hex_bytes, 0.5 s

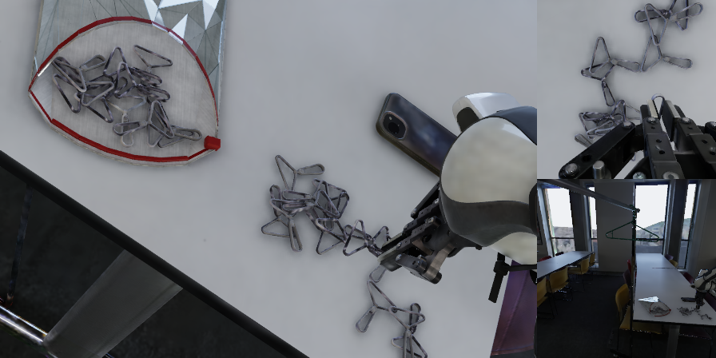R 480 615 349, -1 100 2, -40 2 -92, 12. Camera 696, 41 76 50, 88 -47 0

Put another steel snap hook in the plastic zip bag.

7F880A7F3804809807FFF
